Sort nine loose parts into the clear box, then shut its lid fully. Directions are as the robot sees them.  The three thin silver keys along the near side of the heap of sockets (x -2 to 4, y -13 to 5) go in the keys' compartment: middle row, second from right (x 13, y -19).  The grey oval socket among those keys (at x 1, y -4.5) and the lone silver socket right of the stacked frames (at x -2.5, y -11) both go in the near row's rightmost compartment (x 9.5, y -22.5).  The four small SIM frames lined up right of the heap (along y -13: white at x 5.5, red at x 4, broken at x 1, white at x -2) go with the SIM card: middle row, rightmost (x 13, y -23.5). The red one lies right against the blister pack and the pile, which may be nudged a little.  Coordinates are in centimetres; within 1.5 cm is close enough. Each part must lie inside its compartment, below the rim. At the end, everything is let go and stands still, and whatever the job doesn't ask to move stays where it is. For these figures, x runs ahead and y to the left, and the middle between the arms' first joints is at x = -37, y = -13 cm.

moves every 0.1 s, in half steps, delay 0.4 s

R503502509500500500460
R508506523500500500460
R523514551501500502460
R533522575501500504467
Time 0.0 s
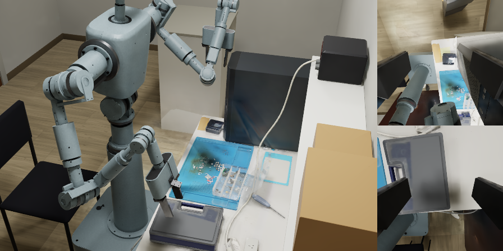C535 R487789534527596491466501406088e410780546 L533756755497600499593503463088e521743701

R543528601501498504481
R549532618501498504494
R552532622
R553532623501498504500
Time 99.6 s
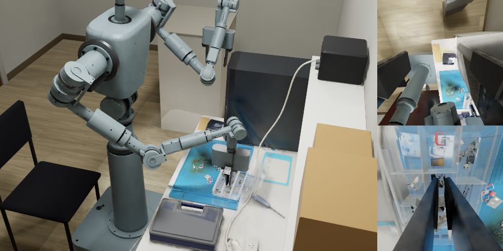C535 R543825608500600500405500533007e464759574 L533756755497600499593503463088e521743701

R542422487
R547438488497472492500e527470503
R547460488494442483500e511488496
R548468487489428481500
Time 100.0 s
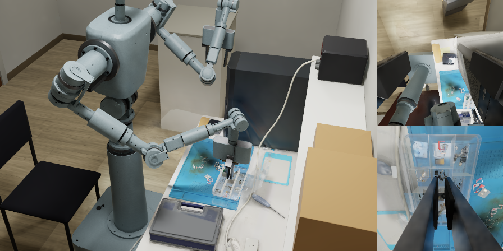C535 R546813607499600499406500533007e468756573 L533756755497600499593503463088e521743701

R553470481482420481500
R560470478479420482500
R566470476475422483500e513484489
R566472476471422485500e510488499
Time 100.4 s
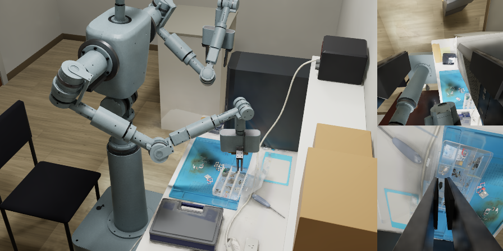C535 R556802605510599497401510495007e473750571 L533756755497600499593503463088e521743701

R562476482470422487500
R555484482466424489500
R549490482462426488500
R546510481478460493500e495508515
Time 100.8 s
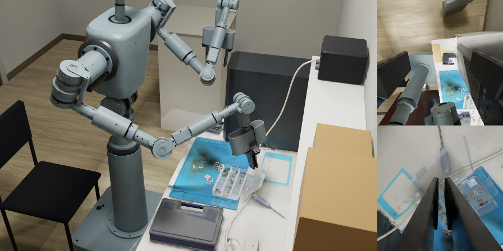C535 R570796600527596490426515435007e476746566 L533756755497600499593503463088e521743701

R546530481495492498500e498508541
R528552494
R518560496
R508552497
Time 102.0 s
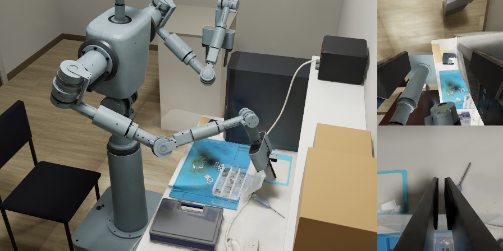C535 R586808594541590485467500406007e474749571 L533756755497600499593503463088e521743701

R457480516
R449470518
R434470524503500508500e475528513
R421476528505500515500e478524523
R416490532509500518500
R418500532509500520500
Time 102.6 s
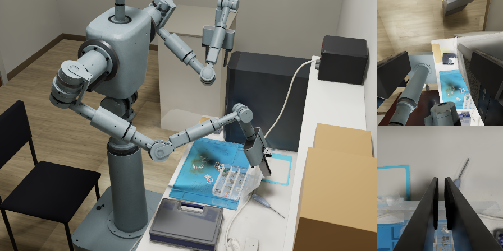C535 R578802598542590485467500406007e471753570 L533756755497600499593503463088e521743701

R420516531507500521500
R422528530507500519500
R432540524505500515500
R445546520503500509500
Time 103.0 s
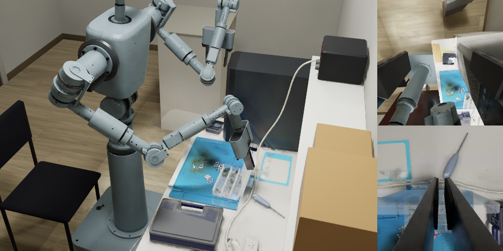C535 R559800603528595490467500406007e466758573 L533756755497600499593503463088e521743701

R459544515503500508500
R468544511503500508500
R476542509502500506500
R481540505502500506500
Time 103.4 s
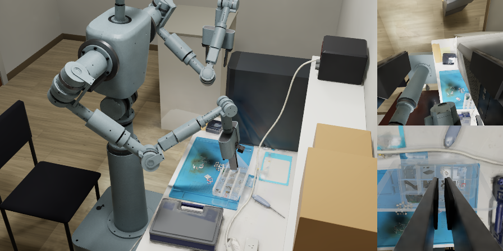C535 R545808609517598494467500406007e461762575 L533756755497600499593503463088e521743701

R486532503
R491524503501500504500
R492522503
R494522502
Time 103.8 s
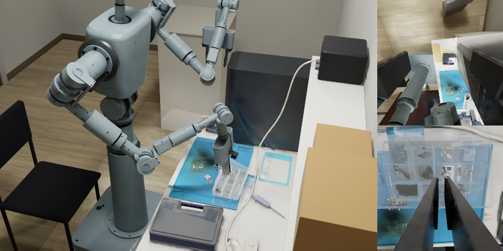C535 R539816611513599496467500406007e457766575 L533756755497600499593503463088e521743701

R496514501
hold
hold
hold
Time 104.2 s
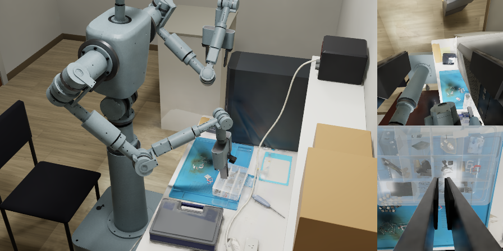C535 R538821612511599497467500406007e455767576 L533756755497600499593503463088e521743701

hold
R500504500
hold
R500502500
R500504500
hold
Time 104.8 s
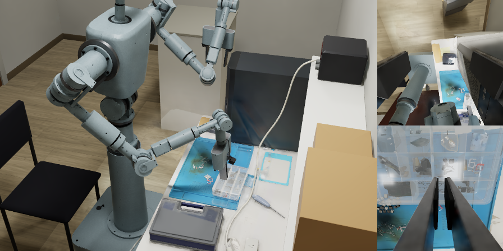C535 R538822612511599497467500406007e455767576 L533756755497600499593503463088e521743701

R500502500e508496487
R500500500
R500500500
hold
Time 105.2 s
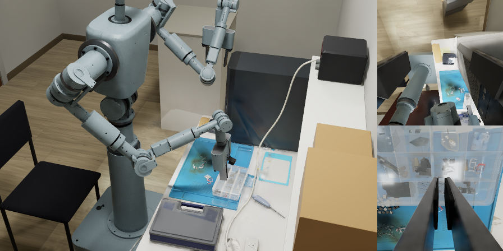C535 R538823612511599497467500406007e455767575 L533756755497600499593503463088e521743701

R500498500
R500496500
R500498500
R497474499
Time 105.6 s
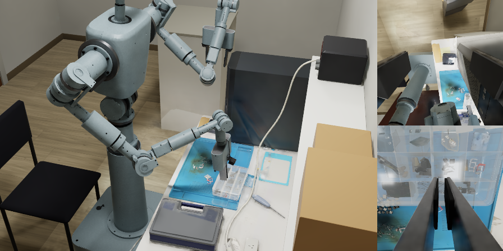C535 R538823612511599496467500406007e456767574 L533756755497600499593503463088e521743701

R497450497
R490436489502500499507
R479430482502500499507
R461436467499500498539
R446442456499500498537
R444452456500500500540
R447458459500500500527
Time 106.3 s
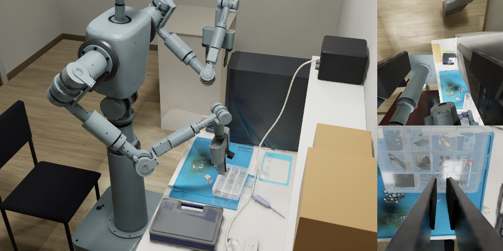C535 R534810610510599497467500405014e456766571 L533756755497600499593503463088e521743701

R463470469500500500521
R478482480499500498512
R490492491
hold
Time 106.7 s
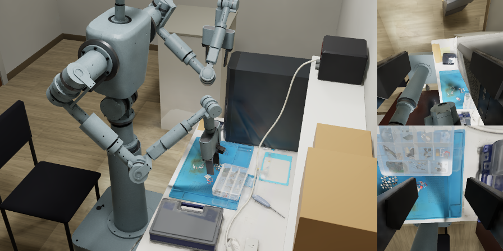C535 R522799601510599496468500405076e453768565 L533756755497600499593503463088e521743701

hold
hold
hold
hold
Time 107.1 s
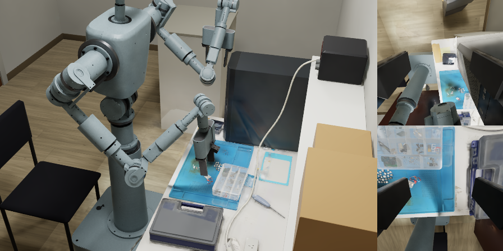C535 R519797598511599496468500405088e451769562 L533756755497600499593503463088e521743701

hold
hold
hold
hold
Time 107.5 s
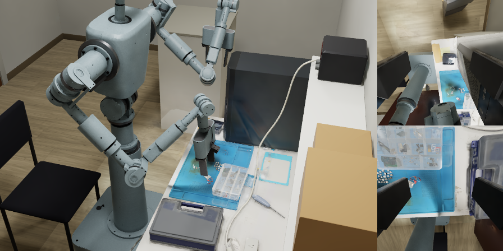C535 R519797598511599496468500405088e451769562 L533756755497600499593503463088e521743701

hold
hold
hold
hold
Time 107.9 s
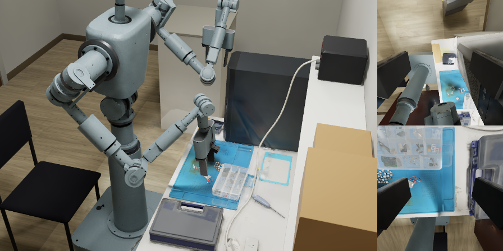C535 R519797598511599496468500405088e451769562 L533756755497600499593503463088e521743701

done
